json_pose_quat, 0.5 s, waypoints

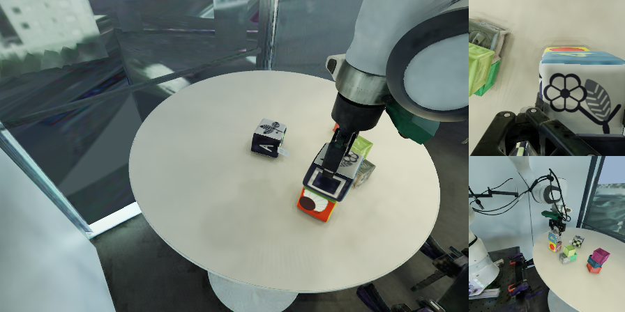R 489 92 150, -1 0 -100, -37 93 0, 73. Camera 319 455 523, 58 -39 -71, -56 -83 0
{"arm": {"position": [0.489, 0.092, 0.150], "rotation": [0.004, 0.188, -0.982, 0.001], "gripper": 0.073}}

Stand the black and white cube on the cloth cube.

{"arm": {"position": [0.490, 0.092, 0.147], "rotation": [0.003, 0.188, -0.982, 0.001], "gripper": 0.033}}
